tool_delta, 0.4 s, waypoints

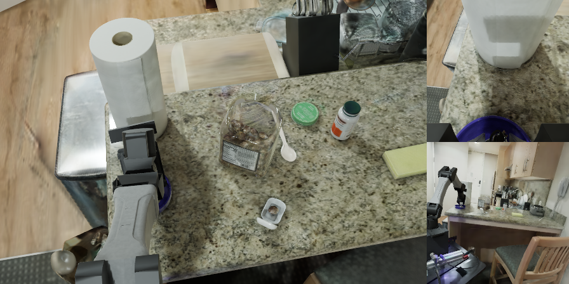R -149 791 425, -19 73 66, 96 0 27, 32. Camera 817, 0 83 56, 100 -1 0

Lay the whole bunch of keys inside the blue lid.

R536500452501496501499
